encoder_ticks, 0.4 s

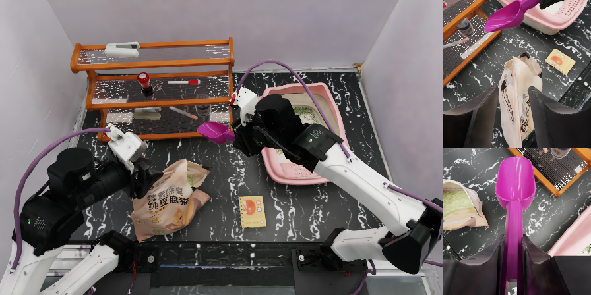R joints 44 75 75 -36 -5 0, 258 -31 259, 52 62 -59, 75 -66 -3, 20. L joints -28 35 65 -51 17 7, 149 174 315, 66 -67 -35, -72 -69 -2, 40. Camera -166 10 934, 51 1 -86, 0 -100 -1
2552,2906,2898,1642,1987,2048,20,1731,2452,2784,1472,2239,2132,40

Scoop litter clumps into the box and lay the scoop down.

2598,2891,2862,1738,2005,2062,0,1721,2459,2801,1419,2198,2171,41
